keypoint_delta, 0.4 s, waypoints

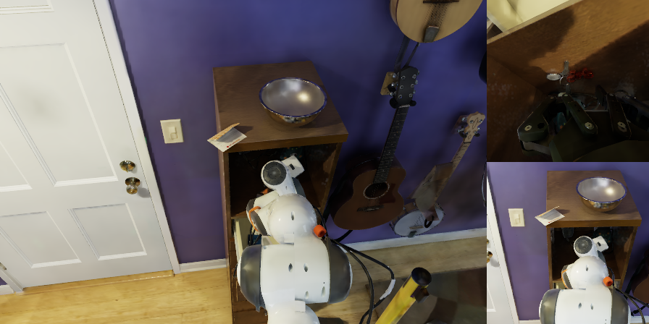R 143 1010 892, 15 78 61, -97 0 24, 48. Camera 1278, 0 71 70, 100 0 0

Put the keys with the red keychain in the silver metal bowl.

R502510503516503495481502502
